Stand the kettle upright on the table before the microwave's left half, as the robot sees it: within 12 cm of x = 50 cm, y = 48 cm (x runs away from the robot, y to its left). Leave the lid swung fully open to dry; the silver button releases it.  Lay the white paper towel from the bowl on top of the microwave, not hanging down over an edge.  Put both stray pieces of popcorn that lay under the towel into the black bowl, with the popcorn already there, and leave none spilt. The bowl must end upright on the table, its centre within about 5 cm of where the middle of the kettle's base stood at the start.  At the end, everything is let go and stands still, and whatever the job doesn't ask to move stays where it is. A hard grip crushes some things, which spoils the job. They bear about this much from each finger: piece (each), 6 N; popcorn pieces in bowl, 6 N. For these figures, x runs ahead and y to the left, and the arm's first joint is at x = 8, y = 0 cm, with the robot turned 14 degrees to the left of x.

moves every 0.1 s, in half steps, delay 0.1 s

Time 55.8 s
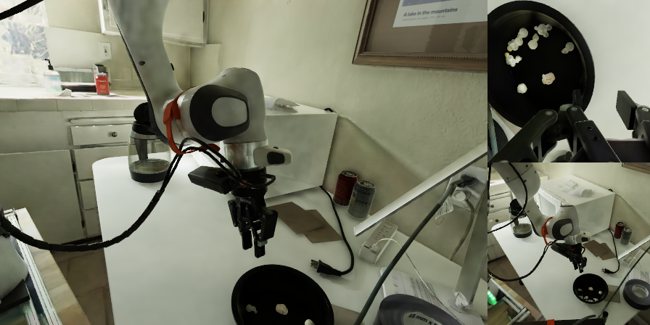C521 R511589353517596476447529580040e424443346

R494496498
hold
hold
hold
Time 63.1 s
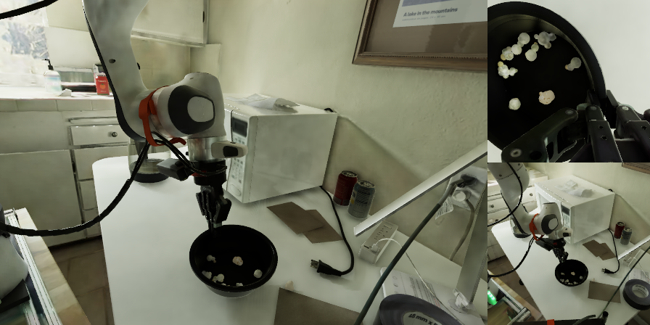C521 R489593371515596476447528580011e417441348

R416486547
R416486547
R417486545
R418486547
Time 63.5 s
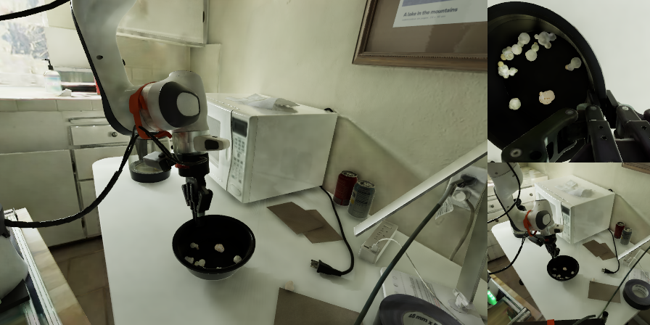C521 R478593381515596476446528580011e414440349

R416486547
R418486547
R416488547
R416488547
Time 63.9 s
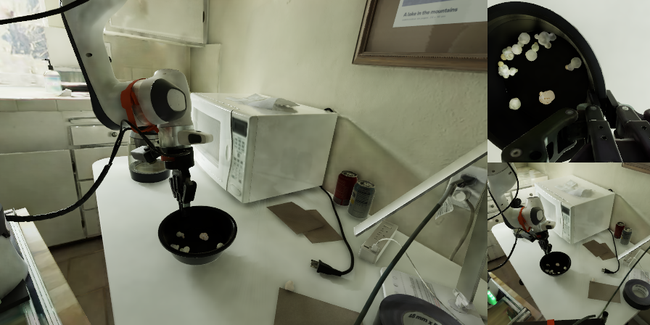C521 R467594390516596476446529579011e411439351

R419488545
R419492545
R420498547
R431500540
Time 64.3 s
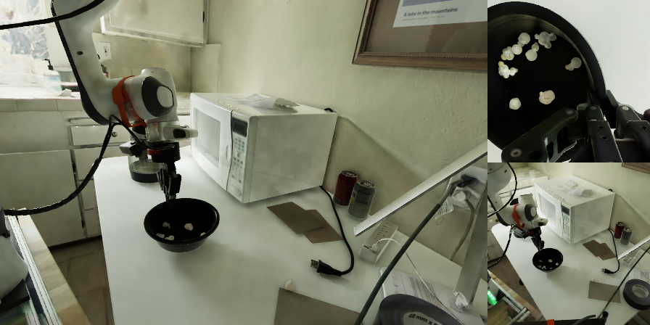C521 R456594400516596477446528579011e408439353

R452522524
R473542510
R488544501
R498540502
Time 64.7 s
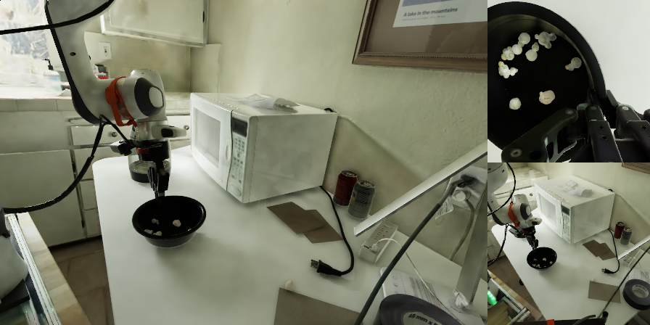C521 R448597404515596476446529579011e407440356

R504530504
R506524503
R506514503
R504510502
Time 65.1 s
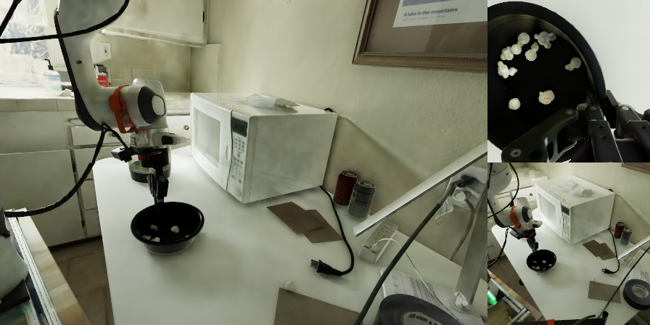C521 R447601404514596474447529580011e410442361

R504508502502498498523
R504508502502498498523
R504508502502498498523
R504506500502498498513
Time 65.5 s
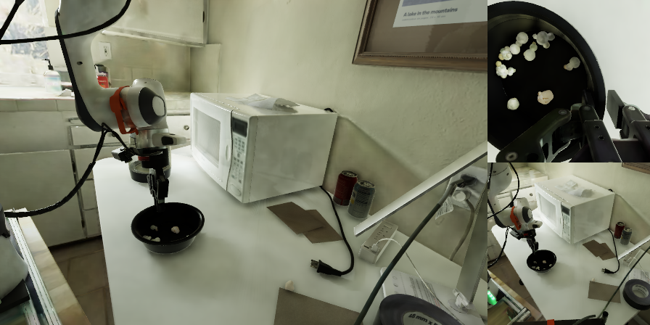C521 R447601404515596475447529580026e410442361

R500466506
R497424510
R500386504
R501358488
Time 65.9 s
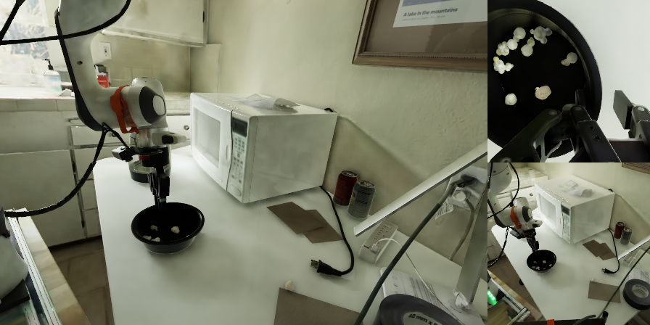C521 R448599406516596476447529580035e409441360

R498382480
R492418475
R484458473
R480482472496498504500
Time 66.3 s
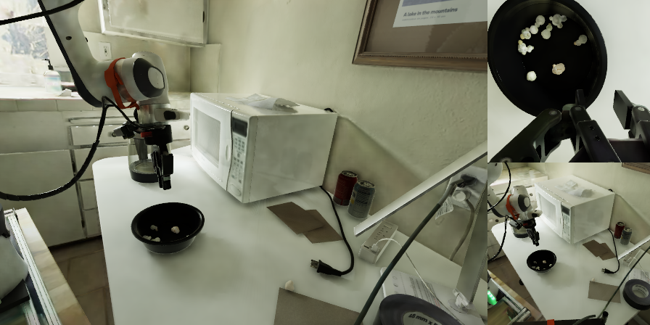C521 R450584407518596477448529580035e402437349

R480492476497498506500
R482492477497498506500
R487488483
R491488489
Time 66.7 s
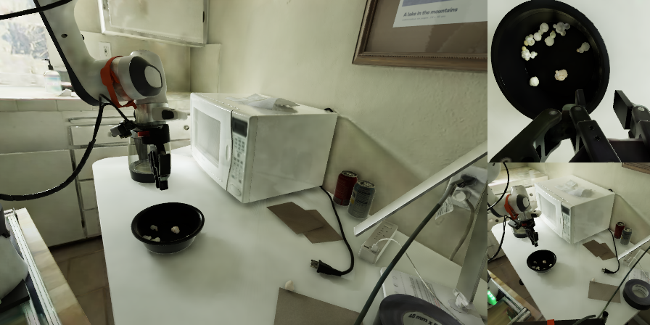C521 R449584405517596476447529580035e401436347

R496490494
R498494498
hold
hold
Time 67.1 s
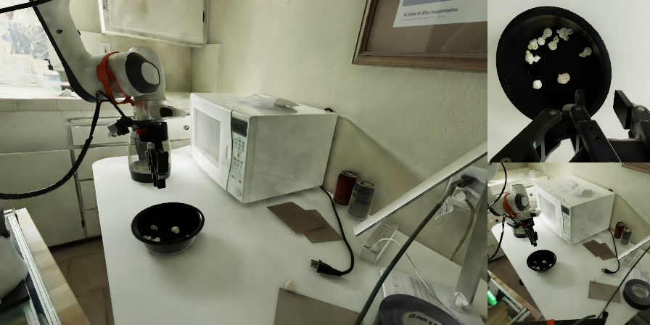C521 R448582404516596476446529579035e400436345

R500504502
R500504502
R500504502
R502504502
R502504502
R502504502
R500504502
R504504504e505502508
R510504503e507502509
R522504504500496504500e511504513
R537504505500494506500e517504517
